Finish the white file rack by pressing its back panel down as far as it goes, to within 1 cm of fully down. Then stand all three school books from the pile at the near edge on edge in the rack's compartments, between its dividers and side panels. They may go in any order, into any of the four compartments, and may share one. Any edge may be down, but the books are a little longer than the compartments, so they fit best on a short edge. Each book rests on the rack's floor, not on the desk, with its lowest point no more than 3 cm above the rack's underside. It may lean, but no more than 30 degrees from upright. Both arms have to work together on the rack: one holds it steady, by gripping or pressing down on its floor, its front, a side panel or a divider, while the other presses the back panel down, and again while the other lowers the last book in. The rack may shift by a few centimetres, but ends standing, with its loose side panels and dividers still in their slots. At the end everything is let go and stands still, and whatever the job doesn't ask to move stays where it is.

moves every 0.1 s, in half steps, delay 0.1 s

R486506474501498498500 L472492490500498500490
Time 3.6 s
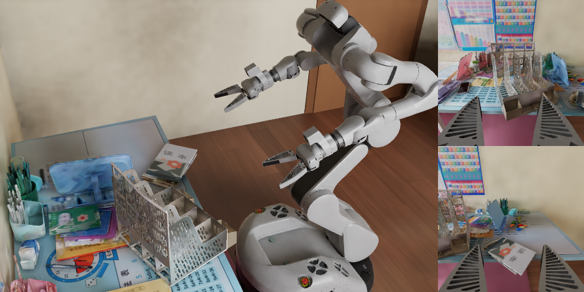C534 R503765719411535470468502595119e659715750 L545767592411535470467499594119e697716647

R472512449501494498500 L445486480500496500490
R472506454502494501500 L447480481499498502495
R470506453502494501490 L444476480497498501487
R467514443501494498490 L437478475497496501486
R461514437503492499500 L429472474499496504495
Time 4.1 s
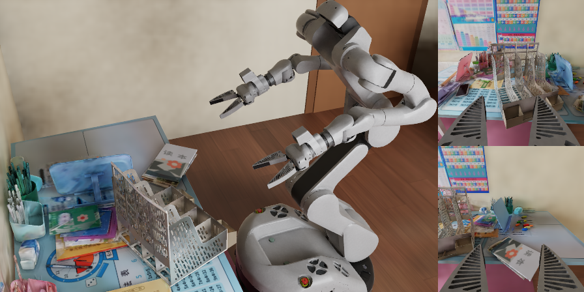C534 R497768708413536466464502593110e653727750 L534765588413537468465499594098e688731643

R459512436503492499494 L427472472499496502487
R459510436503492499494 L427470472497496501487
R460510439502494501500 L427468472497496503495
R460510441502494501494 L427472472499496504488
R460512439503492499494 L429474472499496502487
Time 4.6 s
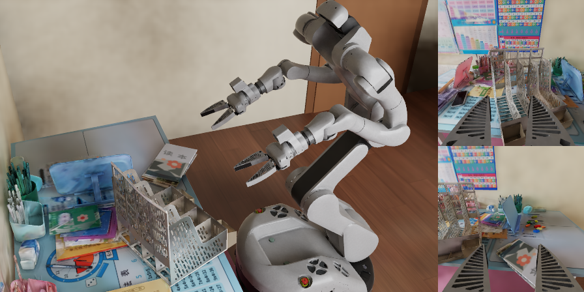C534 R489772692416539461458501591100e638745747 L517760582414536465462499592077e665753635

R460512439503492499500 L429472472499496502494
R460510439503494499494 L429472472499496502487
R458512440503494499494 L429472472497494501487
R458510440500494500500 L430474470497494501495
R460510439500494500494 L430474470499496502488
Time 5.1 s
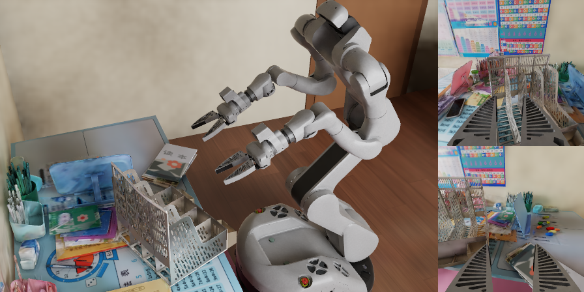C534 R480776677420541456452501588089e621756740 L500755576415536461458499591053e639762627

R461512437503494499494 L429474472499496502487
R460512441503494499500 L430474475500496500494
R460510441503494499494 L431474473500496500487
R461512437501492498494 L429472472499496502487
R461510437501492498500 L430474475499494502495
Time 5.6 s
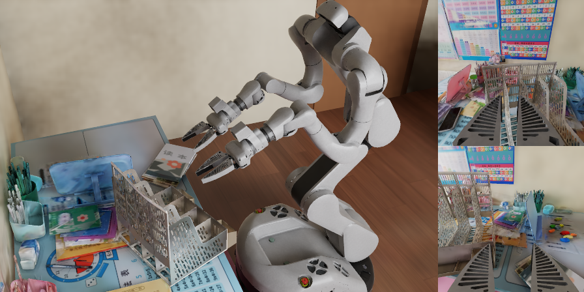C534 R470781661424543452447501585078e606761732 L483751569416536459455499590029e616763621

R464510436501492498493 L430474475499494502488
R465512432501492498493 L430474475499496502487
R465512432501492498500 L431472473499496502494
R465512432501492498494 L432472471499496502487
R463512433501492498494 L432472471499496502487
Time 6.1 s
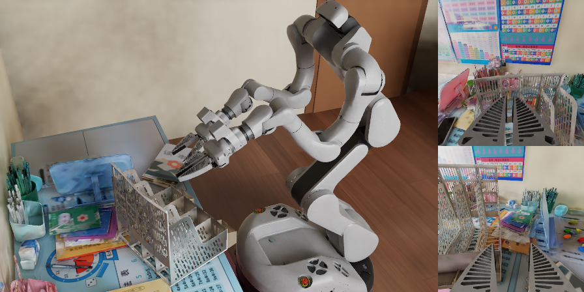C534 R461785646428546448442500581068e592762724 L466747564418536456452499588006e599758618

R463514433499492497500 L432472469498494499500
R461518437499492497494 L460480481
R460522439501492498494 L486486493e490492486
R463520444500492500500 L499494496e503498486
R476510460498494499500 L499496496
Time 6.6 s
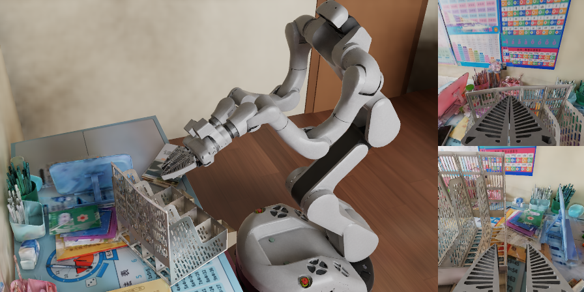C534 R451792632432548445437500578056e579760716 L456743559419536453450500586000e589754615

R481510470498496499494
R480514472498496499494
R482514474500496500500
R484508479500496500500
R488506481
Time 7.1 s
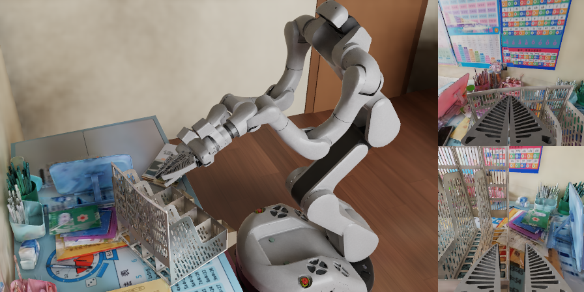C534 R446796626434549443434500576050e572759713 L456743559419536453450500586000e589753614

R491506484
R495504485499498497500
R494502487
R493502489
R495504490498498499500 Le506500489
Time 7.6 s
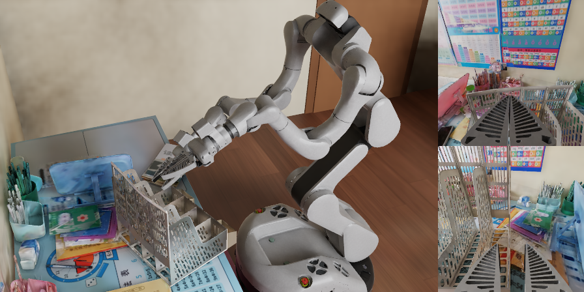C534 R443798623435549442433501575050e569757712 L456743559419536453450500586000e589753614

R495502490 Le507500488
R496502494 L501498496
R497500497
R499498497
R499496497
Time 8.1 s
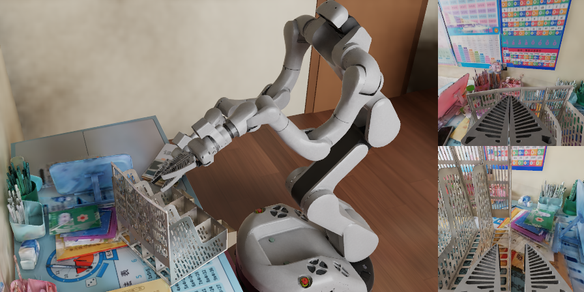C534 R443799622436549441433501574050e568757711 L456742559419535453450500586000e589753612

R499498497
hold
hold
hold
hold
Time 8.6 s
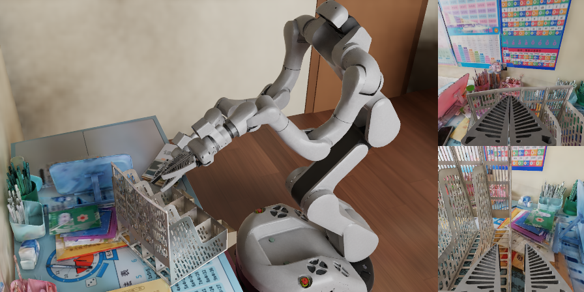C534 R443799622436549441433501574050e567757711 L456742559419535453450500586000e588753612

R491526490500498500488 L486502491
R480552480500498500488 L471502481
R482546485502500501495 L475500482
R486540486500500500493 L471498479
R488548487500500500493 L463500474
R492532493500500500467 L456498469
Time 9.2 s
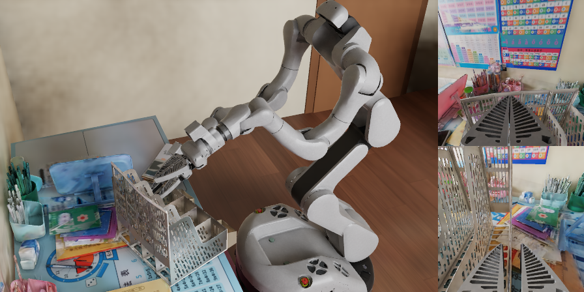C534 R439810619436549440432501573032e565755709 L449743555419536453450500587000e585750609

R497508497500502500470 L456496469
R498498499500502500491 L458498470
L458500470
L468508478
L478514484
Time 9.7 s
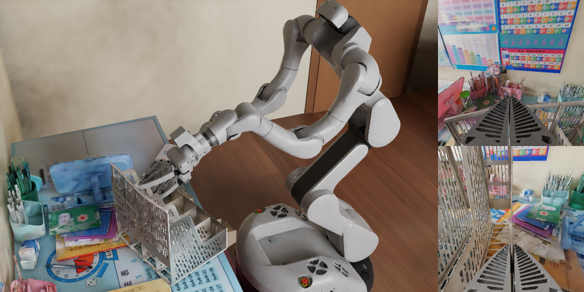C534 R438812618436549441433501574004e564754708 L438745548419536453450500587000e580745605

Re495502509 L490520492
Re494502511 L496524494
L499536497
L503548499
L504556499
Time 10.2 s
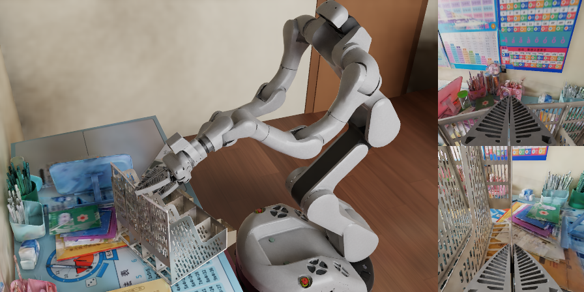C534 R438812618436549441433502574004e563755709 L436749547419535453450500586000e580745605

L504562499
L504546499
L504540499
L504540499
L504544501
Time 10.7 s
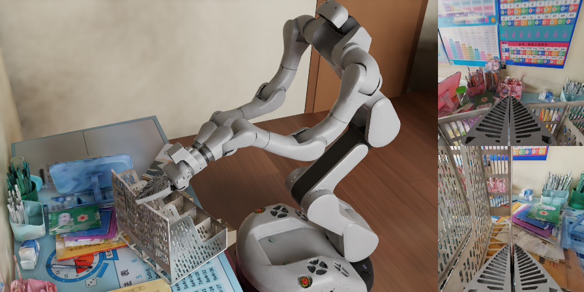C534 R438812618436549441433501574004e563755709 L436758547419534453450499586000e583747605

L504534501
L504528501
L504526499
L504526499
L504524501
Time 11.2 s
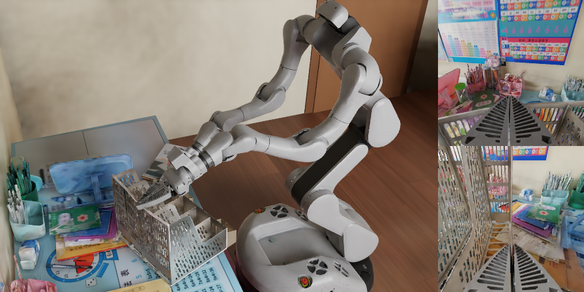C534 R438812618436549441433501574004e563755709 L436763547419535453450499586000e584748606

L504522501
L504524499
L506526500
L506526502
L506524502
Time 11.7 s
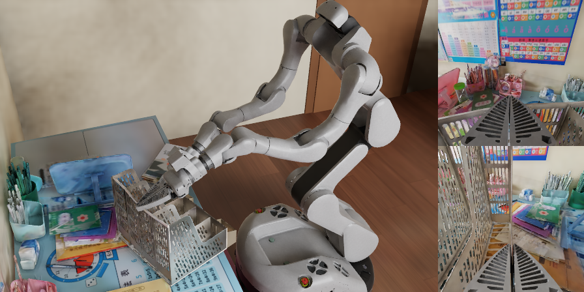C534 R438812618436549441433501574004e563755709 L436764547418534453450499586000e585749606

L508524503
L508524503
L508524503
L508524503
L508524503
L508524503
L508524503
L506522502
L506522502
L508524503
L508524503
L506522502
R500500500500500500527 L523500513
R500500500500500500527 L540478525
R500500500500500500518 L538470524
L548482520503498499500
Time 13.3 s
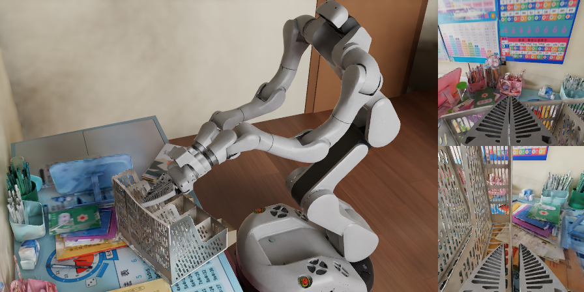C534 R438812618436549441433501574028e563755709 L440761549419535453450500587000e587751607

L565496519503496497500
L575502521504494495500
L551506512503496497500
R506476506 L552508510501496496500
R512454513 L568508512502496494500
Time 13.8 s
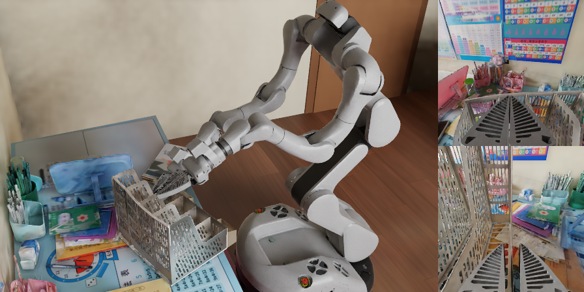C534 R438811618436549441433501574028e563755709 L453758554421537452448499585000e593755612

R517450517 L577510515504494495500
R514472514 L554510509503496497500
R518480521498502499500 L554514509501496496500
R523478530494504500500 L569516510501494496500
R528474536492506499500 L578520513502494494500
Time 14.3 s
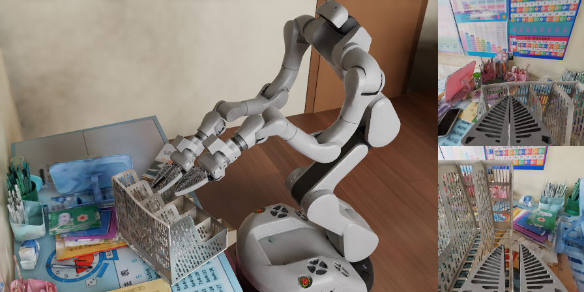C534 R443799622435547440433503574028e568757713 L469758558423540449444498583000e602759618

R520488526494504498500 L554518509502496494500
R518500526490508498500 L549530507504496495514
R519504530484512498500 L559540508504494495510e552512515
R525504530480514497500 L569550510502494494507e564514517
R517506523486510497500 L547534506
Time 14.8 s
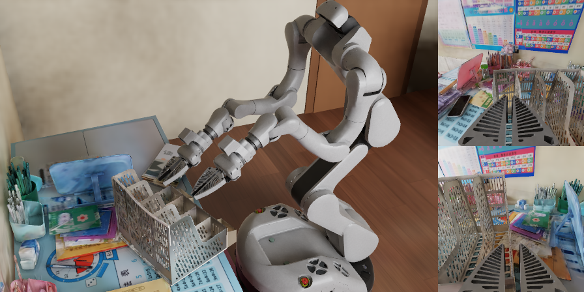C534 R448797628431541440439512578028e579760716 L483765561427544448441498581009e612762623

R519508524485510499500 L538542505501496496513
R520506533481512500500 L542554502501494496513
R527512537480514497500 L548568503504494495507
R518512526488510498500 L536548500503496497500
R518510526487510500500 L529552498501496496515e538500501
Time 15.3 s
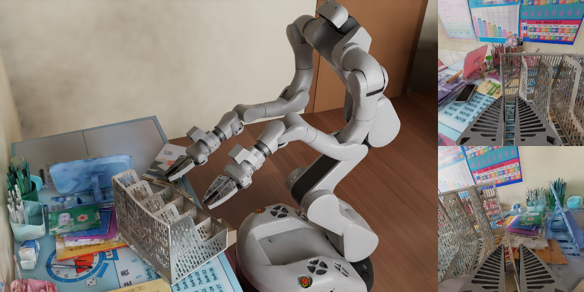C534 R453798633426533441446523581028e591761718 L492776563429546447439498579021e623764627

R520508533481512500500e542500519 L529566496501494496515e540500500
R526514539480514497500e548500521 L533578497502494494508
R517516530490510498500 L523554502502496494500
R517514530488510498500 L510554497503496497514
R522510533482514498500 L498564489503496497514
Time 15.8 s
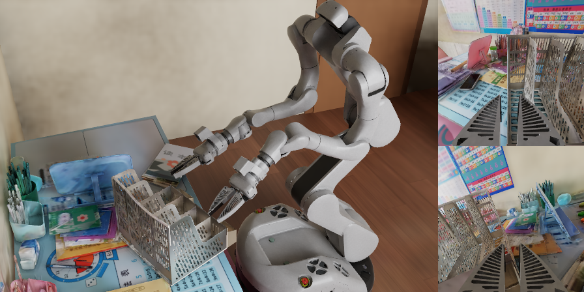C534 R458799639421525444454535581028e600760721 L496789562433549444436498577042e630764628

R527514537479514499500 L497576484502496494508
R520514526487510500500e524498517 L498550489
R523516536484512498500e529496519 L501516492
R534512546475518499500 L503500492
R543520558469522497500 L503498492e503500486
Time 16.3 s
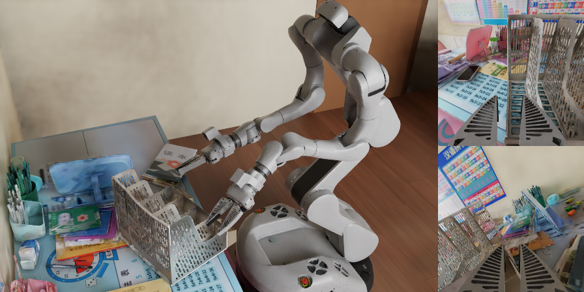C534 R463800646416516449462548579028e608759723 L495800561435551444435499576049e630764628

R542520560467522497500e544486503 L503498492e503500486
R542520560469522497500e535488509 L501498496
R544516554471520498500
R542518554471520498500
R540518553469522497500
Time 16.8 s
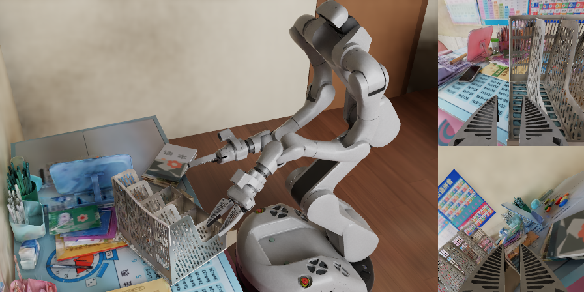C534 R473803658408505462476571567028e617755722 L496800560435551444434499575049e630764626

R533524555469522497500e508494495
R529526555469522497500e498500499
R520526550472520501500
R514526543470520500500
R507532541471522498500
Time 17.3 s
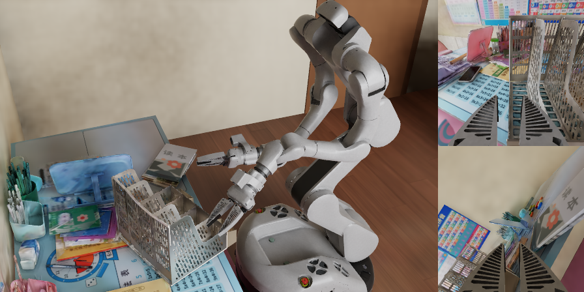C534 R481809669402498480489588546028e618753717 L496800560435551444434499575049e630764626

R503534539471522498500e465504473
R495538537468522499500e454508475
R488538534472520501500
R482538527474518501500 Le502500490
R482534515475514499500 Le502500488
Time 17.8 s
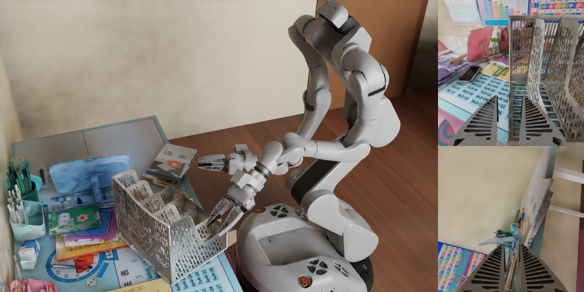C534 R481819679400497500497597522029e609754708 L496800560435551444434499575049e630764626

R485528507479512499500e450502480
R490514503489506500500e471506498
R487508506495504502500
R491516514492506499500
R491516507490506498500
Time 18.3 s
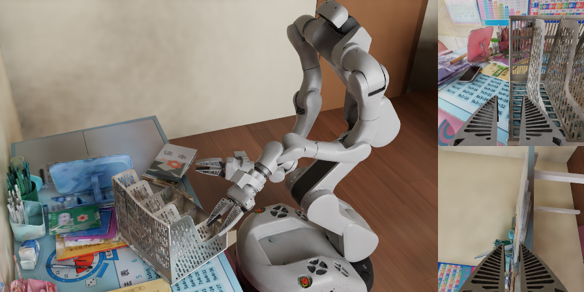C534 R478825682400498509498600508029e598754703 L496800560435551444434499575049e631764625

R494512506492506499500
R494510504494504500500
R497510503494504500500e480504503
R496512505494504500500e482506504
R490506509
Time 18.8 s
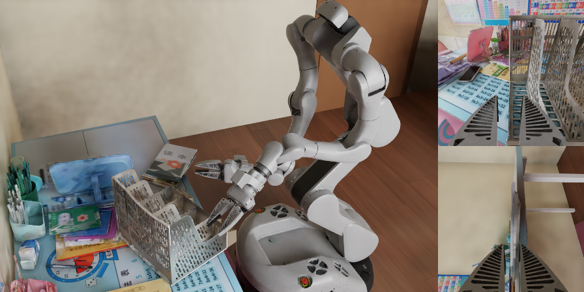C534 R477828683401500514500600500029e593753701 L496800560435551444434499575049e631763625

R493506508497502501500
R497504503
hold
hold
hold
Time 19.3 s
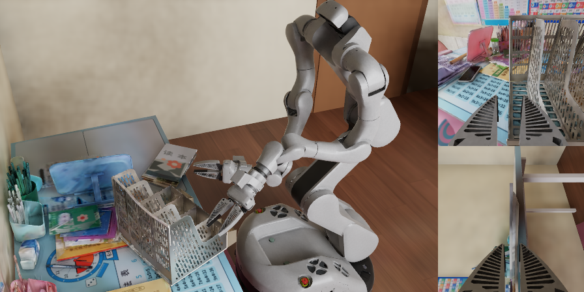C534 R476829684401499515499600499029e589754701 L496800560435551444434499575049e630763624

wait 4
R484496503 L489526490502500501489
R468494505 L480554480502500501489
R471492504 L485544482500498500495
R471492502 L490540486498498499493
R468496501 L490546486498500499492
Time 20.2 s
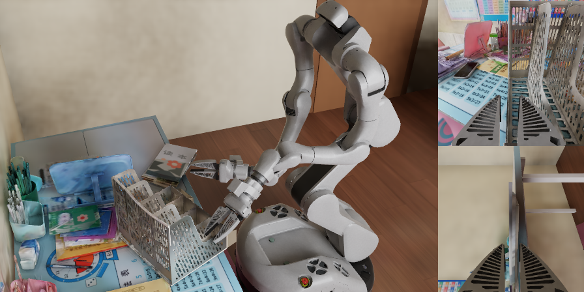C534 R471829684401500515499600499029e588754701 L493808558435551444434498575036e629763623

R471496502 L493530491500500500466
R480496501 L498506493500500500470
R491504501500500500488 L499498496498500499491
R497508501500500500488 L501498496
R498504499500500500478e489500500 L501498496
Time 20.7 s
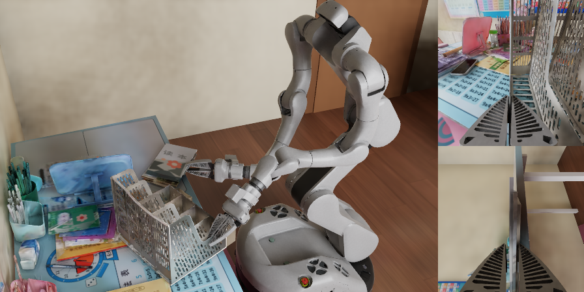C534 R467829685401499515499600499019e583753700 L492813557435551444434499575004e628763622

R496500499500500500485 L501498496
R496498501502500501490
R498498499502500501490
R501500498500500500490e505502504
R510498497e520506509
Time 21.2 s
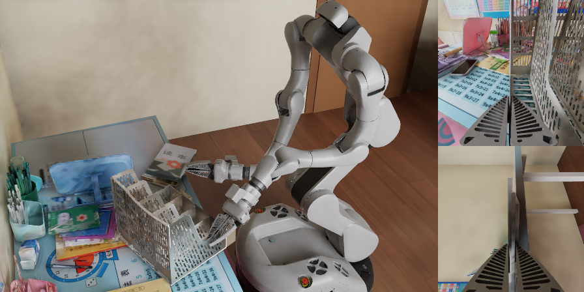C534 R467829685401499516499600499011e582753700 L492813557435551444434499575004e628763622

R517498500
R529500498
R529502496
R525502494
R520504492
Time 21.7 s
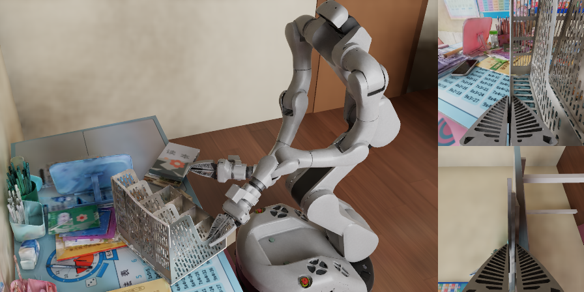C534 R471829685401499516499600498010e586754702 L492813556435551444434499575004e628763622

R513502492503498499522
R506502494503498499523
R505500493502498501518
R503498492
R500498494
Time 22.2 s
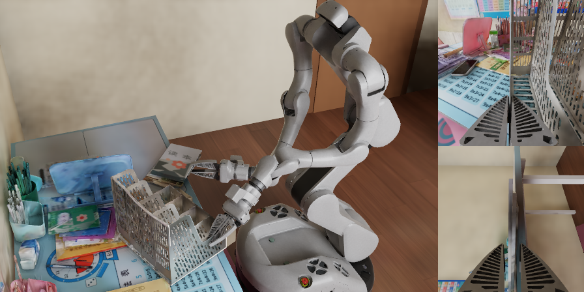C534 R473829685401499516499600500031e587754702 L492813556435551443434499575004e628763622

R499498496
hold
R492500499
R484500503
R482500502
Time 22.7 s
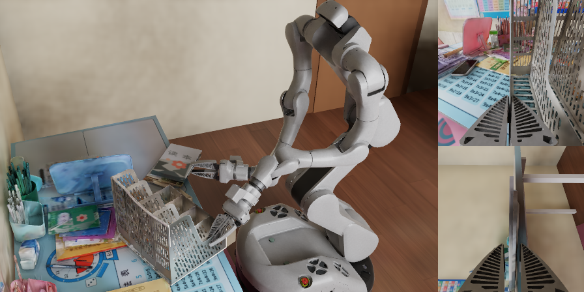C534 R472829684401499515499600500031e587754702 L492813556435551443434499575004e628763622

R484500503
R486500503
R487502506
R489504507
R492504505
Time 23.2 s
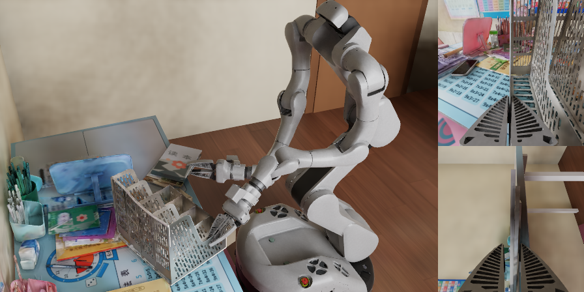C534 R468829684401499515499600500031e584754701 L492813556435551443434499575004e628763622

R492502505
R492500505e499504508
R496502505498500499469e501504509
R494496504500500500469
R504502501500500500488
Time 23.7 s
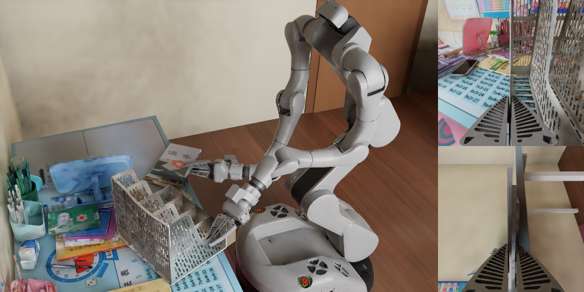C534 R466829685401499515499600499013e583754702 L492813556435551443434499575004e628763622

R504504499500500500488
R500504500500500500488
hold
Re502504505
Re504504506
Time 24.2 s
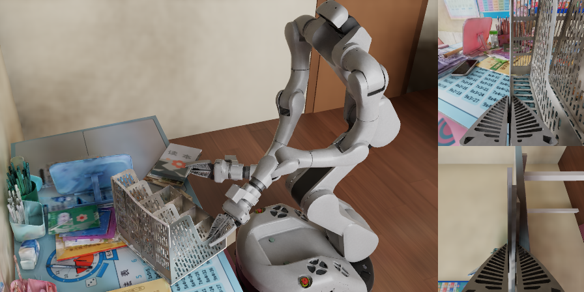C534 R467829684401499515499600498013e582754701 L492813556435551443434499575004e628763622

R499498504
hold
hold
hold
hold
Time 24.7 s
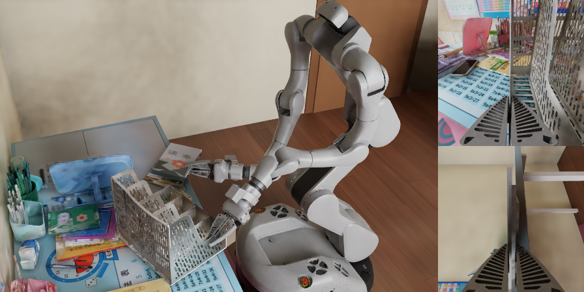C534 R467829685401499515499600499013e583754702 L492813556435551443434499575004e628763622

hold
hold
hold
R503466497
R508432496
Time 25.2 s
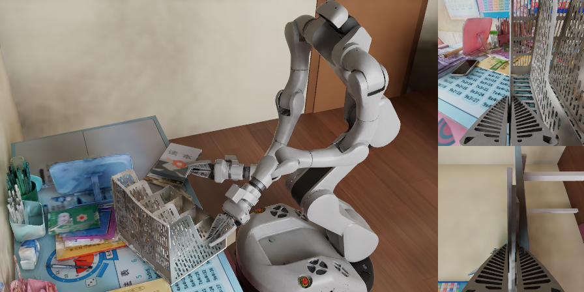C534 R466828684401499515499600499013e584755704 L492813556435551443434499575004e628763622

R517416493512494502490e587526576
R517424493524490504490
R510432484531486507490
R503432475535482509490
R501432473535482509490
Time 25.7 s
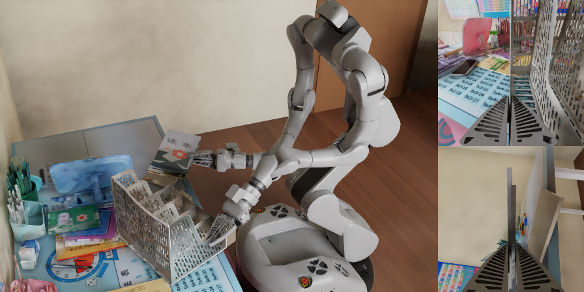C534 R469811679400496505497599515012e599760720 L492813556435551443434499575004e628763622

R498430476535482509490
R497428473537482509490e494510570
R494426475536482511490e498504563
R504442465536480507490
R508448460536480507490
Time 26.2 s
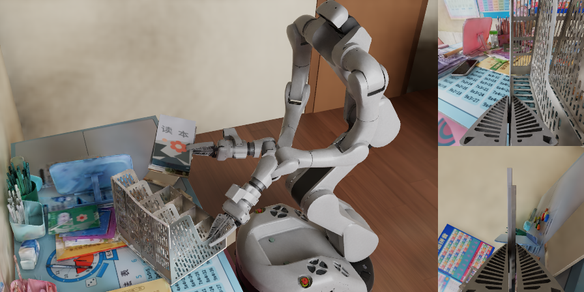C534 R470794671402492485485588546012e597763739 L492813556435551443434499575004e628763622

R507450456535480509490e493496559
R507450451535480509490e495494554
R513462452536480507490
R515462448536480507490
R513462447536480507490
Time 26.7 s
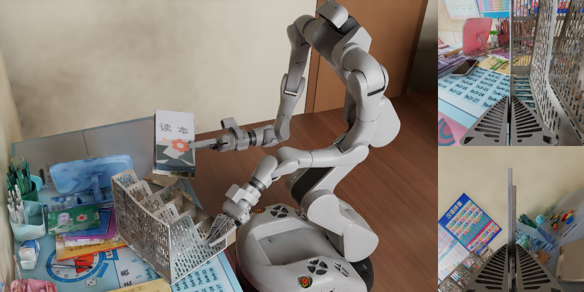C534 R472784661406494467472571565012e594762753 L492813556435551443434499575004e628763622

R512464443535480509490
R514466439535480510490
R517470436537480509490
R520474433537478509490
R519472430535478510490e468496507
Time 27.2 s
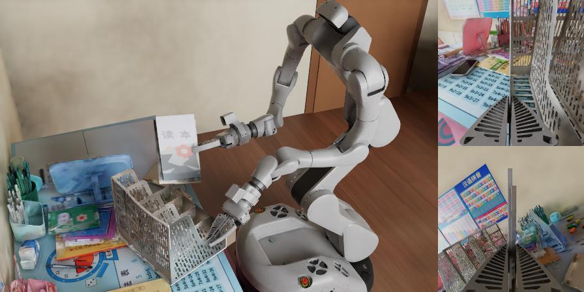C534 R477778645414504448455543578012e585760762 L492813556435551443434499575004e628763622

R518474432535480510490e470500495
R518474434535482509490
R514472439533482510490
R511474447526484510490
R507480458521488506490
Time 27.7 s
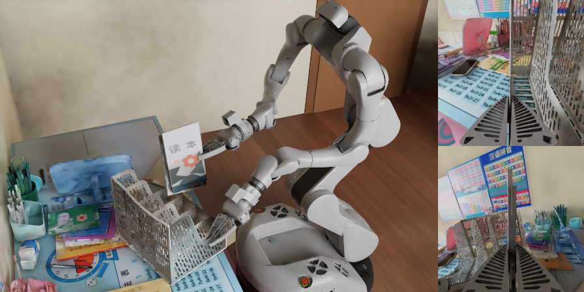C534 R482773630424516437440517578012e576759761 L492813556435551443434499575004e628763622

R502486477511494504490e492506480
R503486480509496503490e501506479
R503490480511496504490
R501486479509494503490
R500486483508496503490
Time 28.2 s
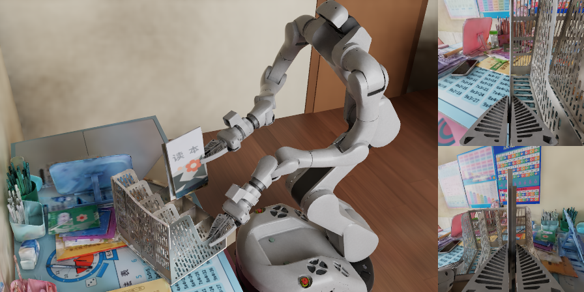C534 R483772625427521435436508576012e572760757 L492813556435551443434499575004e628763622

R501488485506496502490
R503490486506496502490
R502492488506496502490e504506482
R502492488506498502490e509506482
R499490491505500504490
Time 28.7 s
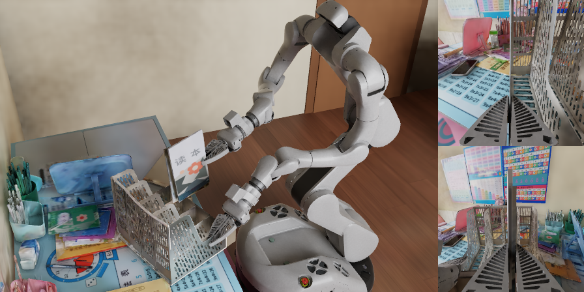C534 R484771622429525434432503574012e570760754 L492813556435551443434499575004e628763622

R498490495
R494488498
R494490500
R495492502
R495492502
